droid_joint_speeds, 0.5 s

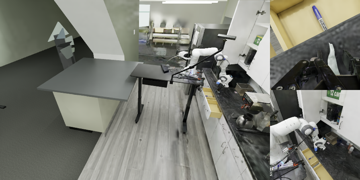R joints 0 77 3 -89 12 149 11, 505 48 23, -29 15 -94, 39 92 3, 41. Camera -323 -2318 1355, -24 81 -54, 96 28 0

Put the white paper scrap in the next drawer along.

[-0.01, 0.01, 0.01, 0.00, 0.00, 0.01, 0.00, 1.00]
